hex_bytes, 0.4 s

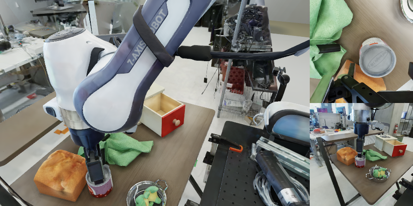R -148 447 356, 1 100 -1, 32 -1 -95, 83. Camera 528, 0 56 83, 100 0 0

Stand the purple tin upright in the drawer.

80C8018D08008008000B8
